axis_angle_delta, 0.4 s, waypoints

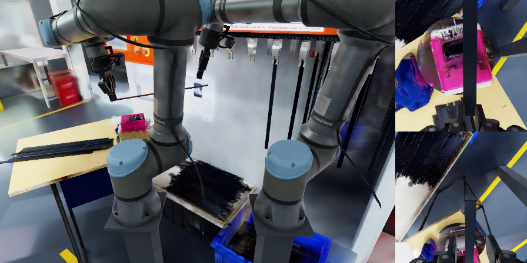R 404 35 337, -2 28 -96, -100 -5 0, 36. L 381 403 249, 0 -14 -99, -100 -6 0, 14. Camera -552 -14 577, 88 6 -46, 5 -100 -2

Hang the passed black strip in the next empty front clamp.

right position: 0.0 0.0 0.0; gripper: 3.6
left position: 0.5 -3.6 0.3; rotation: -0.03 0.17 -0.99 0.7; gripper: 0.0
